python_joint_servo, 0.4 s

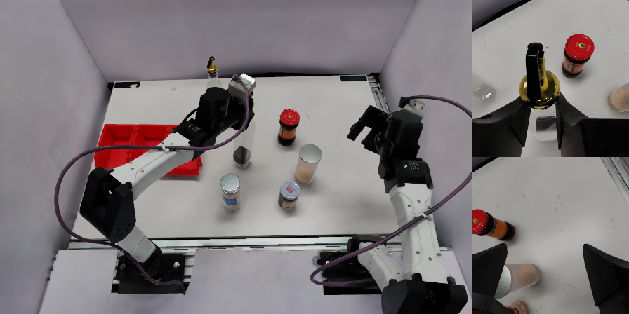R joints -7 50 53 -28 3 22, 300 -335 255, 88 -16 -45, -32 -90 -29, 86. L joints -38 91 73 -2 0 0, 392 3 252, 74 -57 -34, -61 -79 0, 29. Camera -199 17 952, 53 3 -85, -1 -100 -4
right.servo_j([-0.125, 0.881, 0.916, -0.494, 0.050, 0.379])
right.gripper.move(0.086)
left.servo_j([-0.661, 1.586, 1.281, -0.038, -0.006, 0.006])
left.gripper.move(0.029)

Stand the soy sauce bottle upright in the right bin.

left.servo_j([-0.661, 1.564, 1.385, -0.047, -0.006, 0.007])
left.gripper.move(0.000)
